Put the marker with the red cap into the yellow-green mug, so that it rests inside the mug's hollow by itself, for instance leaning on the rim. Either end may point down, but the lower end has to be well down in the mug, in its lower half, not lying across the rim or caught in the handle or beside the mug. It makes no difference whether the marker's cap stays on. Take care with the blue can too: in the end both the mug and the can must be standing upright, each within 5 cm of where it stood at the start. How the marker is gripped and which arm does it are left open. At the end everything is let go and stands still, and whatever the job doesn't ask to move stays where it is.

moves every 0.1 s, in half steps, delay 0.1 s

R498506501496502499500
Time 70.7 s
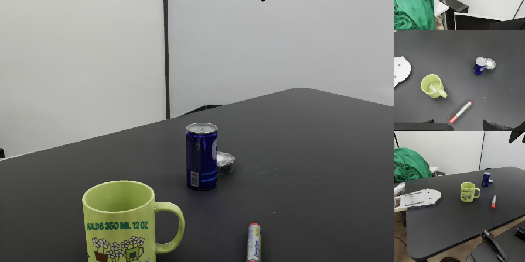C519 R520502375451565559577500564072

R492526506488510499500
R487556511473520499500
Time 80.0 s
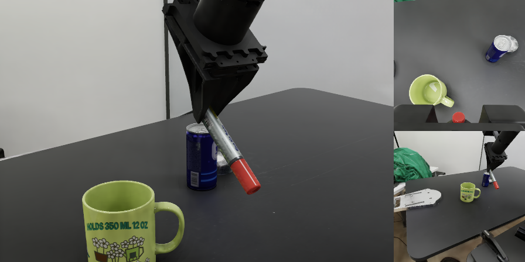C519 R500537384466580550584502554015

R508492484504494499490
R505492487
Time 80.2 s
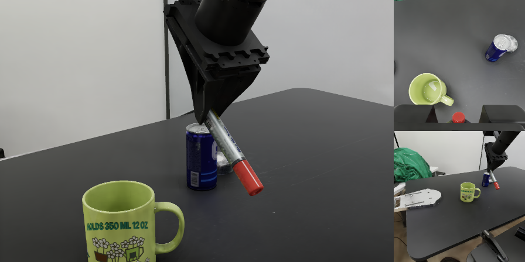C519 R501537383466579550583501555015

R504496493
R501500496
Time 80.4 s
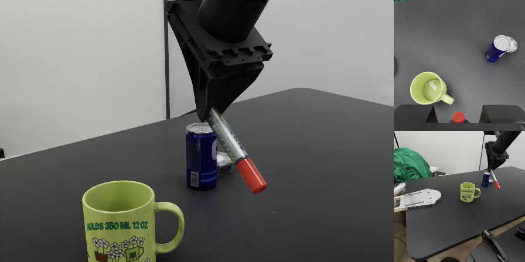C519 R501536383465579551583501556015

hold
hold
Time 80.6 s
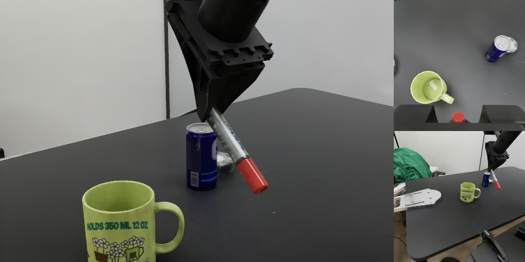C519 R501536382465579551582500557015

hold
R480496505503498503490
R460490510508494508490
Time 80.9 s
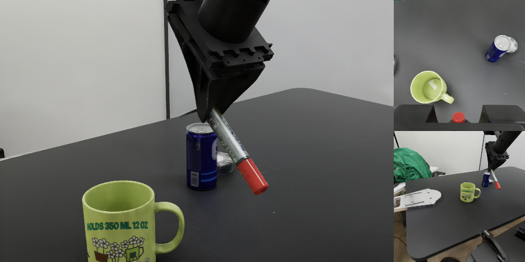C519 R501536382465579551582500557015

R436484516515490514490
R422482521518486517490
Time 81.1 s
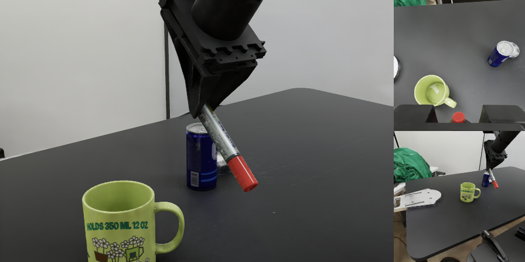C519 R497534383461575553581501559015

R431490519515488514490
R429498519515486512490
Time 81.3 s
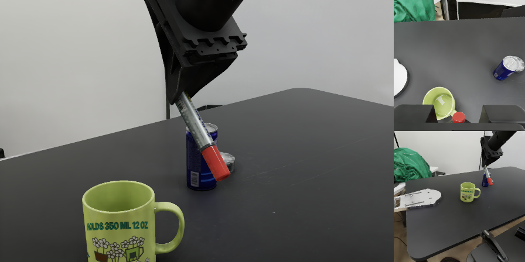C519 R491531385454568557579502562015

R422498523517484515490
R429500519515484512490
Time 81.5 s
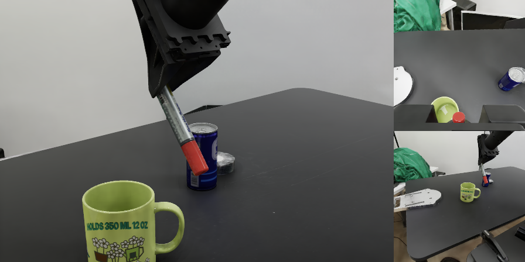C519 R485529386448562559577503564015

R428506516515482512490
R419508518518480517490
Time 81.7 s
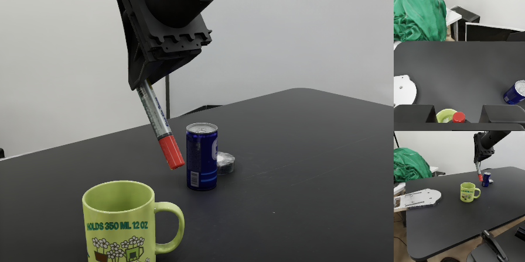C519 R480527388443555561574502567015

R431514513513484512490
R446556501512482509490
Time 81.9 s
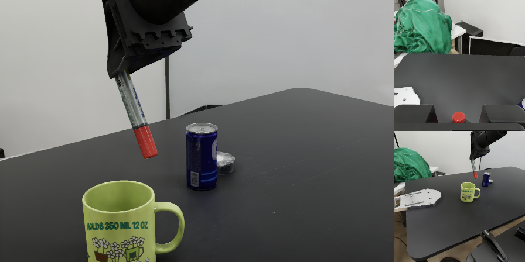C519 R473525391437545563571502570015

R452584496517478515490
R471592491509482504490
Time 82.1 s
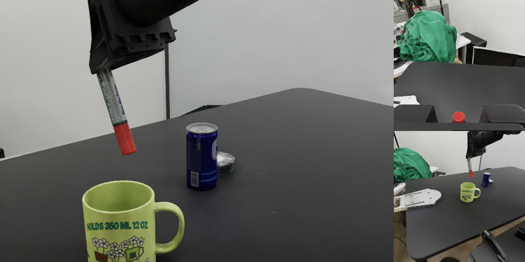C519 R468524392431534564569502573015

R500624477498484491490
R506618477501486496490
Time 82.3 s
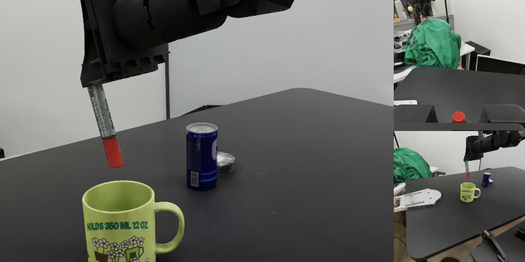C519 R466530391428529562566501575015

R510610478502488499490
R511604480498490493490
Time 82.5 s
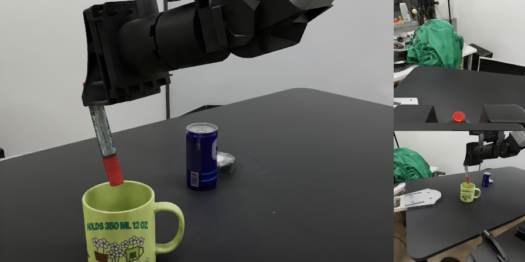C519 R467535390425525562564500577015

R510596484494492490490
R505578489494494492490
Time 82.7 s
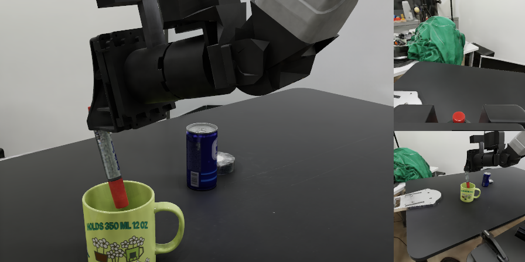C519 R468541389424525561562500578015

R504572493493496494490
R504570493493496494490
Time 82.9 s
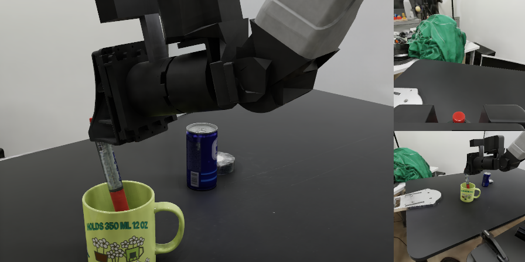C519 R468544388424524560562499579015

R504568493494496492490
R504560493492496492490
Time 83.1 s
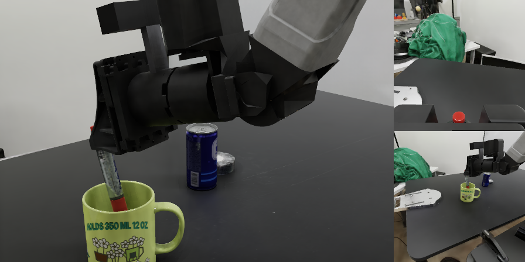C519 R468546388424524560562499579015

R503556495494498492490
R503552495493498494490
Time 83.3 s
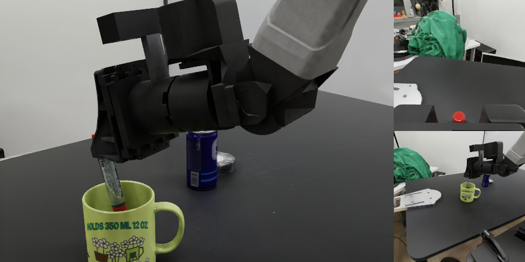C519 R468548388424525560562499579015

R506556493493498494490
R506560493493498494490
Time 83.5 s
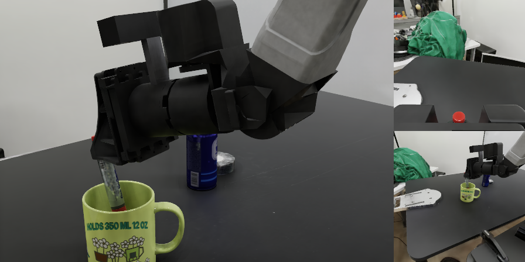C519 R468549388424525560562499579015

R506554493493498494490
R503548495492498492490
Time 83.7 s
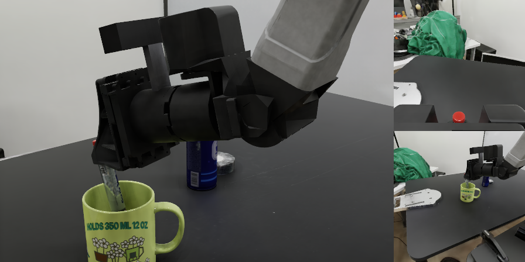C519 R469551388424525560562499579015

R503540495493498494490
R501536496493498494490
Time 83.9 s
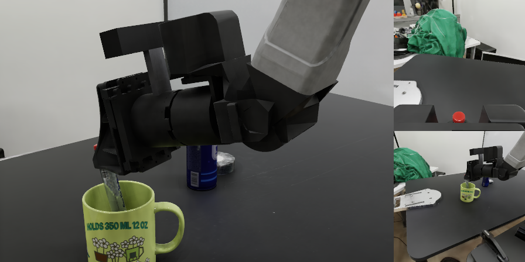C519 R469552388424525560562499579015

R501538496493498494490
R501536496493498494490
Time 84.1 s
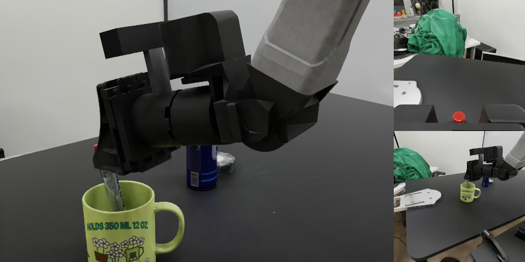C519 R469552388424525560562499579015

R501530496495498495490
R498514499
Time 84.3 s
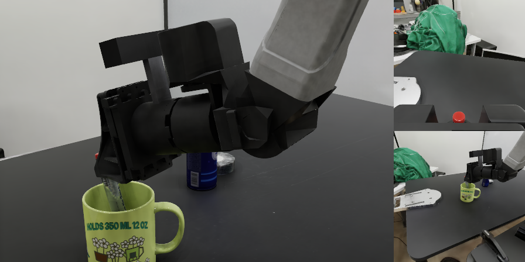C519 R469555387424528559561499579015

R498504501
hold
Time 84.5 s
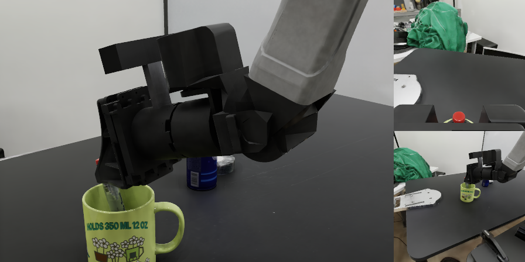C519 R469556387424529559561499579015

R497498503
R497496503
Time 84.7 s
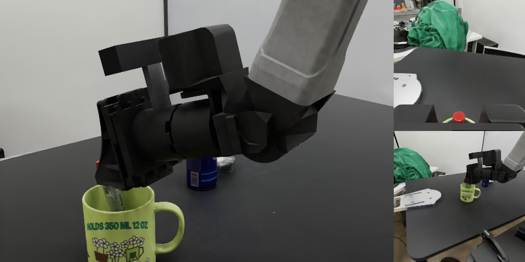C519 R469557386424529558561500579015

R497496503
R499496504
R497496503
R497496503
R497496503
R497496503
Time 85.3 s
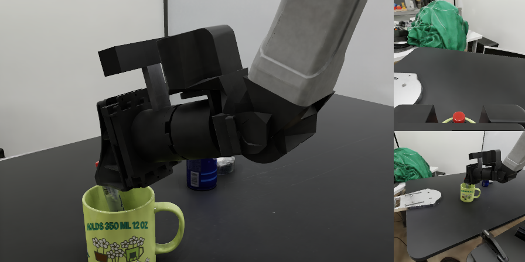C519 R469557387424529558561500579015

R499496502
hold
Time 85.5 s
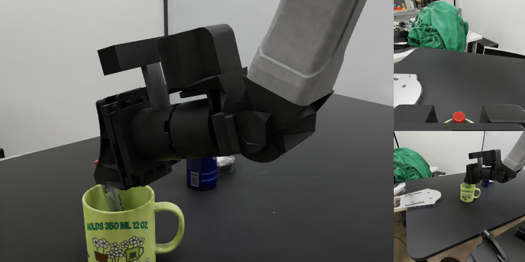C519 R469556387424529558561500579015

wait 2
R500500500500500500534
R500500500500500500534
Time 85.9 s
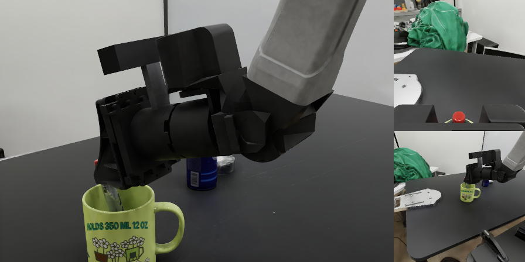C519 R469556387424529558561500579017

R500488500500500500530
R500476500500500500508
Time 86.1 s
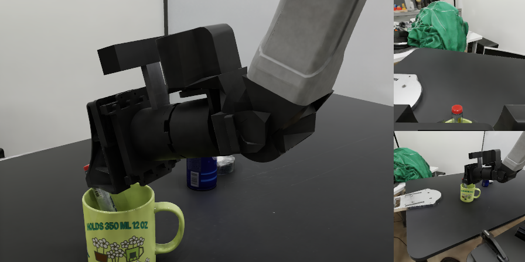C519 R469557387424529558561500579045

R505444495
R508406494503500505500
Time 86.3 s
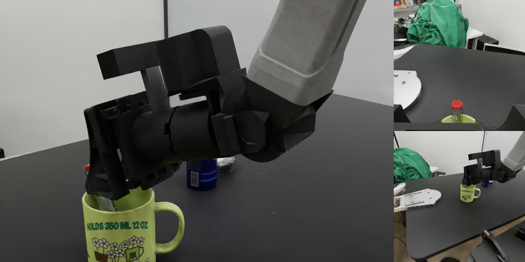C519 R470559386425533557561499579048

R523376483507500512500
R539374469509500513500
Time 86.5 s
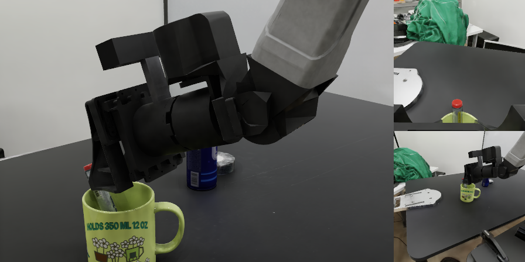C519 R471553385425534557561499579047

R549418461505500505500
R546460464
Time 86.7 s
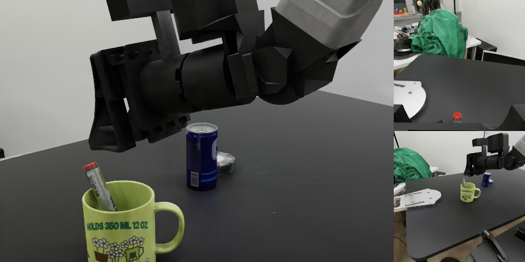C519 R473541384424528558561500579047

R535488476
R525498484
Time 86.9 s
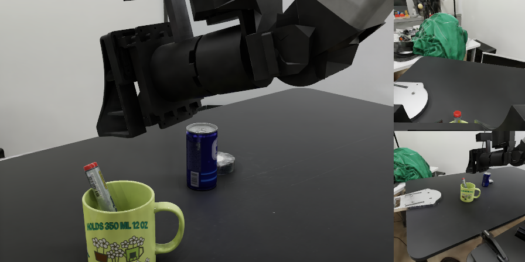C519 R475538382424528558561500579047

R518498488
R515496489
